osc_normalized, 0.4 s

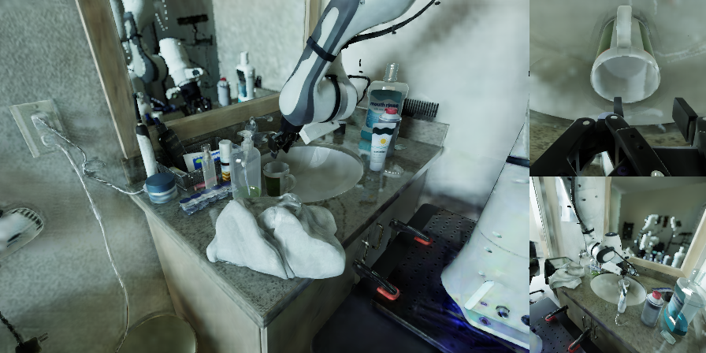R 578 -64 32, 43 -5 -90, 5 100 -3, 51. Camera 65 528 396, 61 -62 -50, -72 -69 -2

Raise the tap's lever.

[0.210, -0.127, 0.459, 0.037, 0.107, 0.023, -0.14]
